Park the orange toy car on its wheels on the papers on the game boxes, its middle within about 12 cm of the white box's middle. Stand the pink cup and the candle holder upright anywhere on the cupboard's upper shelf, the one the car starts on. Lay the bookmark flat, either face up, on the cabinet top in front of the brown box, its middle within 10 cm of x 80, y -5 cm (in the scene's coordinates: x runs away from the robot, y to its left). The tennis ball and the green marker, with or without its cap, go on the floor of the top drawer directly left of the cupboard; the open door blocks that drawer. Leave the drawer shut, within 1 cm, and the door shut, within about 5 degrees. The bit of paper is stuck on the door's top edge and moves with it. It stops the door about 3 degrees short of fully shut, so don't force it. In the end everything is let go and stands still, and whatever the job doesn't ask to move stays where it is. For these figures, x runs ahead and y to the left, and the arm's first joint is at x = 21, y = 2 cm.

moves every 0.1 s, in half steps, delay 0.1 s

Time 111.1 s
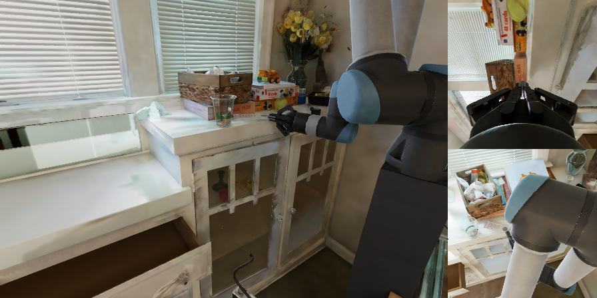C523 R551556477428500570499600500002

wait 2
R497508504
R493518508
R492518506
R496512505
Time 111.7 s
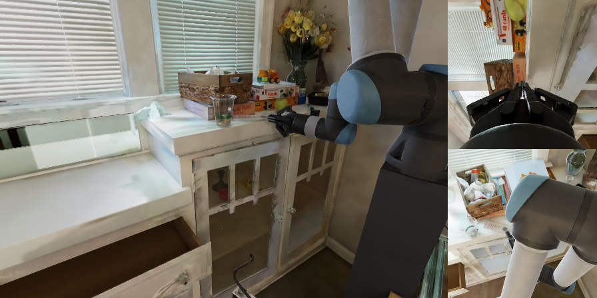C523 R550558478428499570499600500002

R500508500
R500510500
R500508500
R500506500500500500540
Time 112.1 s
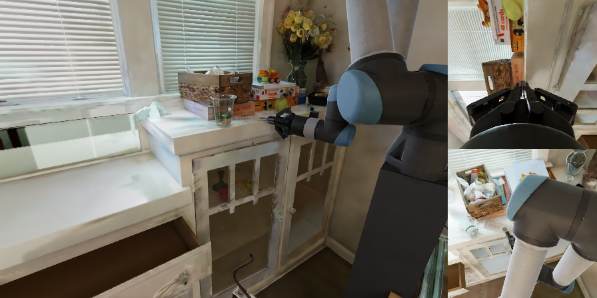C523 R550559478428499570499600500002

R500504500500500500540
R500502500500500500540
R500502500500500500531
R500502500500500500520
